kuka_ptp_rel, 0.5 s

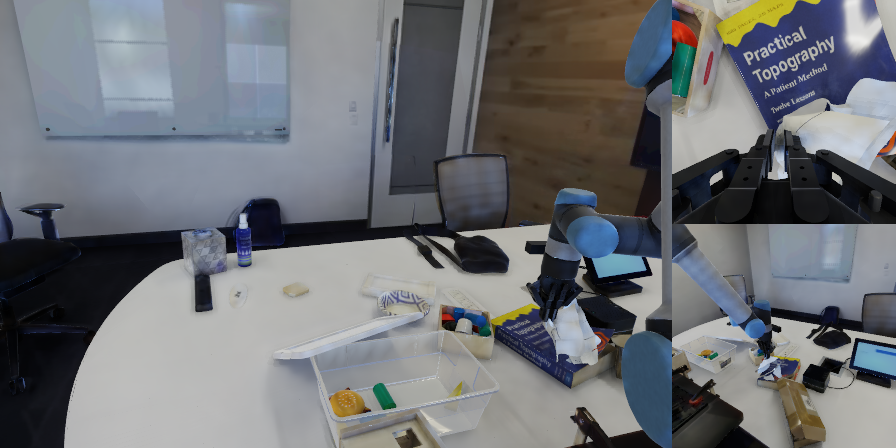R joints -210 -58 115 -148 -90 -18, 532 -150 137, 0 0 -100, -21 -98 0, 9. Camera -142 603 661, 90 -28 -34, -29 -96 4

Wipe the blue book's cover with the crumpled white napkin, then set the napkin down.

PTP_REL {A1 0.55, A2 -0.14, A3 -0.09, A4 0.22, A5 -0.01, A6 0.55}
GRIP(0.0)
